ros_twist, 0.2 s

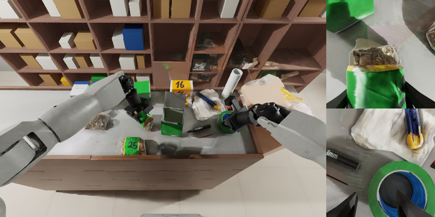R 531 -235 81, 39 32 -87, 64 -77 1, 49. L 566 159 43, -30 -32 -90, -76 65 3, 54. Base. Camera 158 60 727, 56 0 -83, 0 -100 0

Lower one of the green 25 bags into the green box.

right_twist: {linear: {x: 0.000, y: 0.000, z: 0.000}, angular: {x: 0.00, y: 0.00, z: 0.00}}
right_gripper: {position: 0.050}
left_twist: {linear: {x: -0.048, y: 0.017, z: -0.031}, angular: {x: 0.21, y: 0.36, z: 0.54}}
left_gripper: {position: 0.014}
cmd_vel: {linear: {x: 0.000, y: 0.000}, angular: {z: 0.00}}
